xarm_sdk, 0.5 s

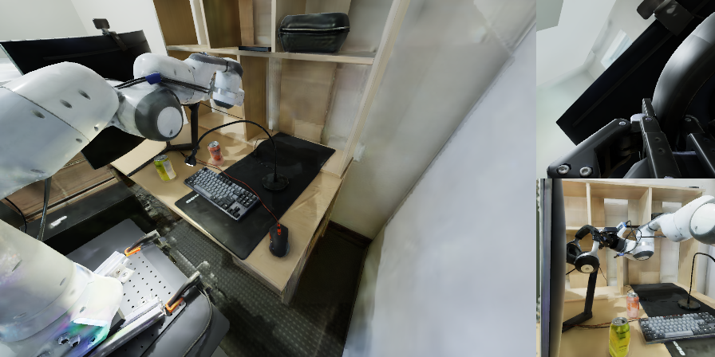R 589 436 427, -60 72 34, 42 65 -63, 15. Camera 159 -420 554, 62 44 -65, 58 -81 0
arm.set_servo_cartesian([588.8, 436.4, 427.2, -61.3, -44.1, 19.2])
arm.set_gripper_position(144)

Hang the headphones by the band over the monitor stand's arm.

arm.set_servo_cartesian([585.2, 484.5, 395.7, -70.1, -40.4, 23.8])
arm.set_gripper_position(0)
